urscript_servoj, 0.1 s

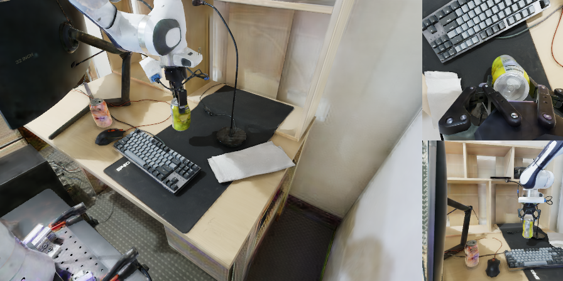R joints -11 23 18 -110 -10 132 43, 621 64 169, -1 0 -100, 53 85 -1, 64. Camera 96 -457 623, 62 44 -65, 58 -81 0
servoj([-0.1897, 0.4079, 0.3128, -1.9131, -0.1790, 2.2967, 0.7519])
rq_move(70)

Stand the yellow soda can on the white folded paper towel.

servoj([-0.2472, 0.3608, 0.3037, -1.9690, -0.1582, 2.3128, 0.6639])
rq_move(73)
